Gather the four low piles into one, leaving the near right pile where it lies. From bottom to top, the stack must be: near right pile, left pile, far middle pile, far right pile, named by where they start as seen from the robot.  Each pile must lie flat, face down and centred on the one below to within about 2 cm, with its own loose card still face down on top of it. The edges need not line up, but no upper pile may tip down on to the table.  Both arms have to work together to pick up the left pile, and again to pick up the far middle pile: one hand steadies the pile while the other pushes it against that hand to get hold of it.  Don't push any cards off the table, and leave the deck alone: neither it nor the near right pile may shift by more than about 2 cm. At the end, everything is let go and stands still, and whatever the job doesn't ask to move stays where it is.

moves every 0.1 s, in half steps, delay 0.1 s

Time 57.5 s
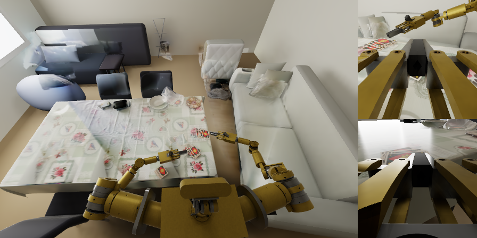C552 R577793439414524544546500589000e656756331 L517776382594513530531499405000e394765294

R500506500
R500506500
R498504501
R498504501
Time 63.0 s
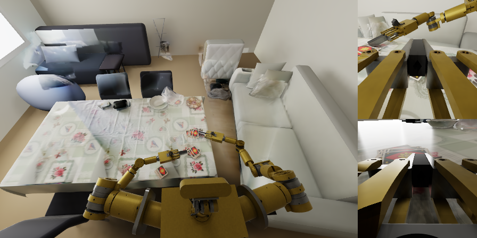C552 R550795442413524544546501589000e639756335 L517776382594513530531499405000e394765294

R496500501
R494500502
R496500501
R496498501
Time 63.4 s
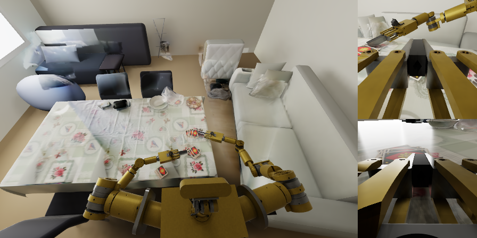C552 R549795442413524544546501589000e638756335 L517776382594513530531499405000e394765294

R494498502
R494500500
R494500500
R496500501
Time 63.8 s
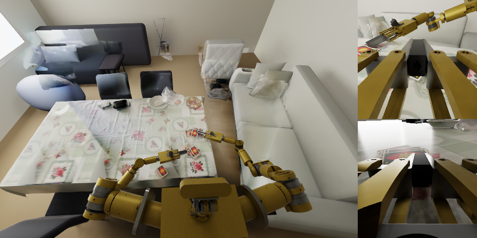C552 R548795442413524544546501589000e638756335 L517776382594513530531499405000e394765294

R496498501
R494498502
R494500500
hold
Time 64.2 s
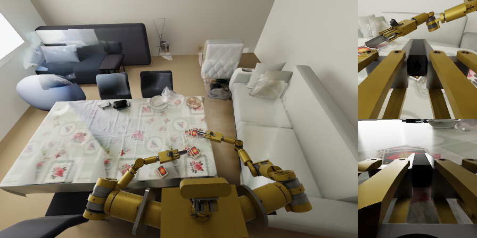C552 R547795442413524544546501589000e637756336 L517776382594513530531499405000e394765294

hold
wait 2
L500502513500498500500e504500505
L499512544501494502500e512500519
L496520583501488502500e524498537
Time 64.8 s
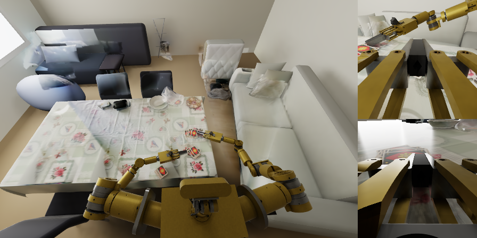C552 R547795442413524544546501589000e637756336 L517778384594514531532499405000e395765295

L496524616503482501500e535496552
L494528638503478501500e545490564
L492528645501478502500e549484571
L492526643499478504500e552478574
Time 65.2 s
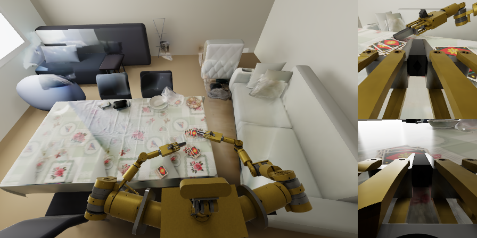C552 R547795442413524544546501589000e637756336 L515785409588516544545501411000e402763306

L493522634499480504500e550474573
L496516616499482504500e548470567
L498512595499484504500e540472555
L502508566499490504500e531476541
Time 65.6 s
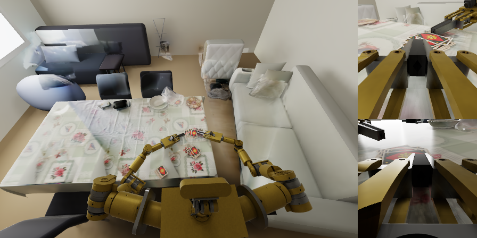C552 R547795442413524544546501589000e637756336 L513791436580520557558503418000e412758319

L501506537499494503500e518484526
L502496514e507494510
hold
hold
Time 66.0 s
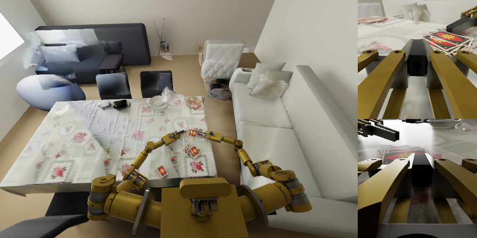C552 R547795442413524544546501589000e637756336 L512793443577521560561503421000e415755324

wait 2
L501502502
R502498499 L501504502
R502498499502500499500 L500504500
R502500499 L500504500
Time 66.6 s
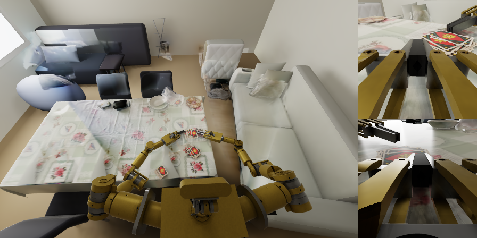C552 R547795442413523544546500589000e637756335 L512793443577521560561504421000e416755324

L501504502
R504500499502500499500 L501504502
L500504500
hold
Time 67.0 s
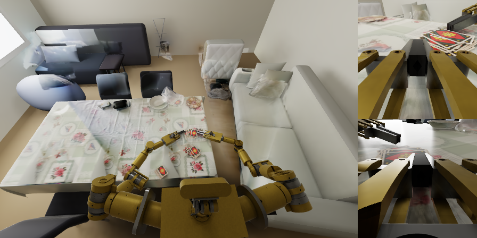C552 R547795442413524544545499589000e637756335 L512794443577521560561504421000e416755325

R502498499502500499500 L501502502
L501504502
R504500499504500499500 L501504502
hold
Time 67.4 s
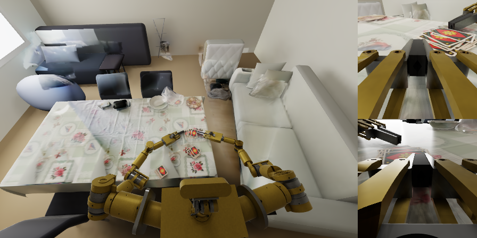C552 R547795442413523544545498589000e637757335 L512795443577521560561504421000e417755325

R502502499 L500502500
R500504500 L500504500
L500504500
R500502500 L500504500
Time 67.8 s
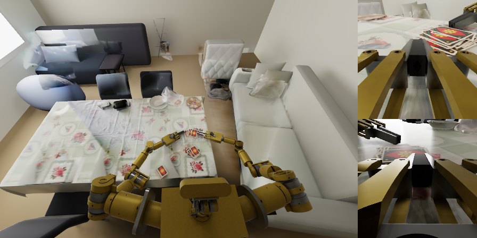C552 R548795442414523545545497589000e637757335 L512796443577521560561504421000e417755325

hold
hold
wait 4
L500504500
hold
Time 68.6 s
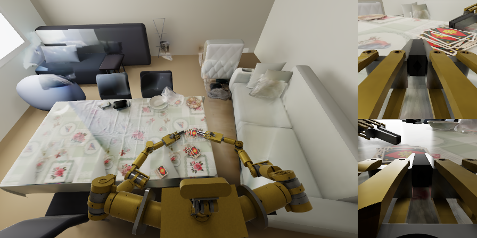C552 R548795442414523545545497589000e637757335 L513796443577521560561503421000e418755325

hold
hold
hold
R500502500
R500504500
